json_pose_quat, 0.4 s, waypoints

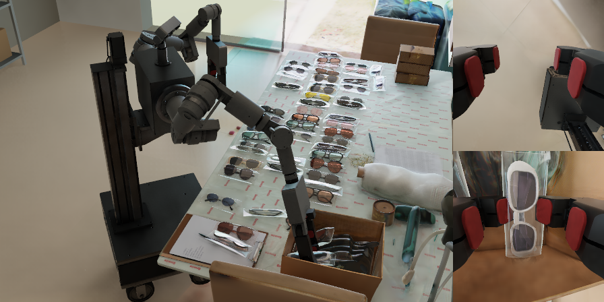R 332 -897 72, 10 -48 -87, -58 -74 34, 12. L 460 434 44, 0 0 -100, 2 -100 0, 106. Base. Head -40 40. Camera -343 -1895 1324, 29 77 -56, 94 -35 0
{"right": {"position": [0.332, -0.897, 0.072], "rotation": [0.224, 0.924, -0.286, 0.121], "gripper": 0.012}, "left": {"position": [0.460, 0.434, 0.044], "rotation": [0.000, -1.000, -0.009, 0.000], "gripper": 0.106}, "base": [0.000, 0.000, 0.000], "head": [-0.698, 0.698]}

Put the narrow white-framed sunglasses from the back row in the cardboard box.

{"right": {"position": [0.333, -0.896, 0.070], "rotation": [0.224, 0.923, -0.288, 0.122], "gripper": 0.013}, "left": {"rotation": [0.001, -1.000, -0.009, 0.001]}, "head": [-0.696, 0.697]}
